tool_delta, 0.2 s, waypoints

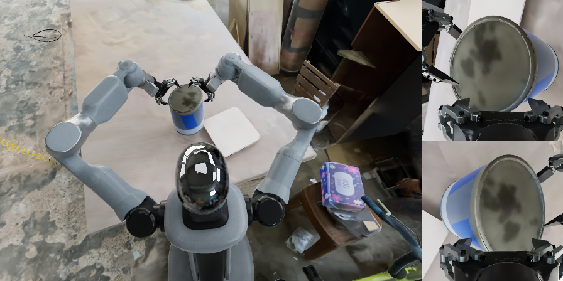R -82 870 798, -53 81 24, -70 -58 40, 101. L -186 869 790, 47 82 34, -61 58 -54, 101. Camera 1937, 0 86 52, 100 1 0

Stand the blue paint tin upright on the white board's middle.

R506502473496505495499 L540456504506501499500
